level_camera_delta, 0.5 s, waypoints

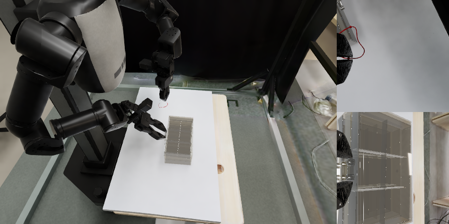R -21 820 582, 74 67 -6, -8 0 -100, 35. L -20 748 757, 0 100 -1, 51 0 86, 2. Camera 908, 0 75 67, 100 0 0

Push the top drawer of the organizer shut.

R497499500500501500493 L498507477500500501498
